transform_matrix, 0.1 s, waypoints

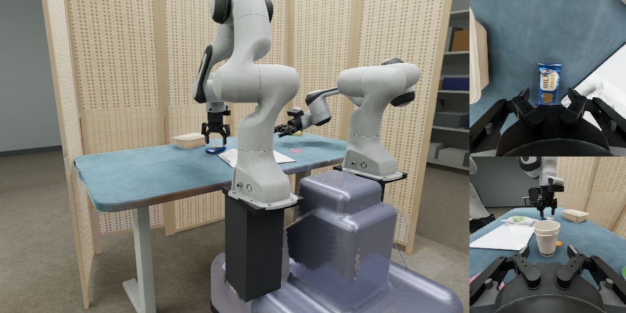R 536 -228 66, 7 95 -31, 100 -7 0, 85. L 559 113 48, 0 0 -100, -81 -58 0, 85. Camera -788 770 364, 84 -48 -25, -49 -87 0
right matrix: 0.022 0.997 0.071 0.536 0.308 -0.075 0.948 -0.228 0.951 0.001 -0.309 0.066; gripper: 0.085
left matrix: 0.583 -0.813 -0.003 0.559 -0.813 -0.583 -0.004 0.113 0.001 0.005 -1.000 0.048; gripper: 0.085

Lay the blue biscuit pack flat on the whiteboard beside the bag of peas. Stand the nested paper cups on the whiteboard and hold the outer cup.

right matrix: 0.026 0.997 0.070 0.536 0.310 -0.074 0.948 -0.210 0.951 -0.003 -0.311 0.061
left matrix: 0.582 -0.813 0.004 0.558 -0.813 -0.582 -0.001 0.113 0.003 -0.003 -1.000 0.041
